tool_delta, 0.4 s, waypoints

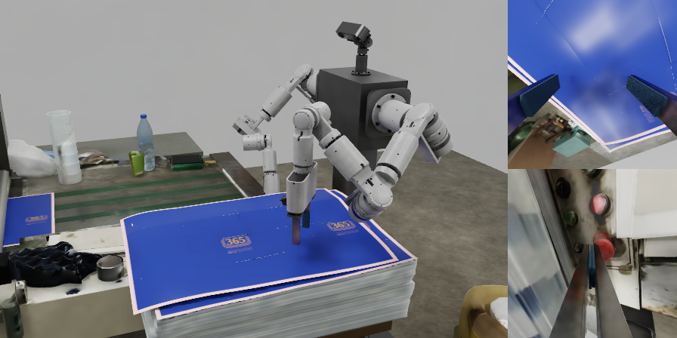R 70 854 1732, 5 86 -50, -8 50 86, 0. L 130 659 1302, 1 100 2, 34 -2 94, 94. Camera 924, 0 34 94, 100 0 0

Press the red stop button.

R499502503500500500500 L500500500500500500500
